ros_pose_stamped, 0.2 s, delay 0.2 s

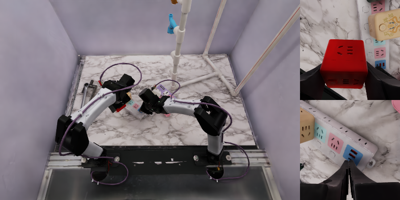R 284 83 50, 48 37 -79, -21 -83 -51, 0. L 267 209 141, 36 33 -87, 68 -74 1, 60. Camera -168 40 952, 50 -1 -87, -1 -100 0
right_pose: {position: {x: 0.2838, y: 0.0828, z: 0.0503}, orientation: {x: -0.932, y: 0.170, z: -0.216, w: 0.236}}
right_gripper: {position: 0.0000}
left_pose: {position: {x: 0.2666, y: 0.2093, z: 0.1407}, orientation: {x: -0.901, y: -0.352, z: -0.237, w: 0.090}}
left_gripper: {position: 0.0602}

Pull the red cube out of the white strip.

right_pose: {position: {x: 0.2819, y: 0.0790, z: 0.0495}, orientation: {x: -0.934, y: 0.169, z: -0.215, w: 0.229}}
left_pose: {position: {x: 0.2652, y: 0.2605, z: 0.1137}, orientation: {x: -0.877, y: -0.274, z: -0.378, w: 0.116}}
left_gripper: {position: 0.0185}
